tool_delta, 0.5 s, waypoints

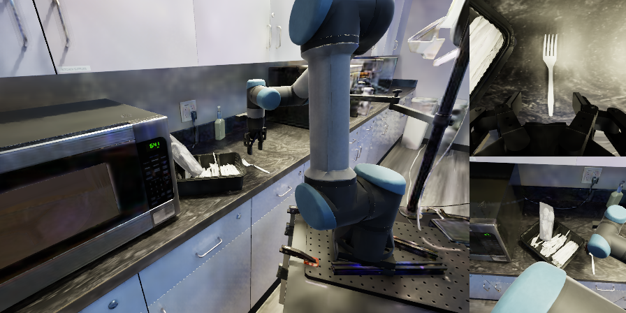R 87 396 963, 1 100 -1, 69 0 72, 66. Camera 493, -1 41 91, 100 2 0

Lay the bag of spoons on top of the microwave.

R501500491500501500519
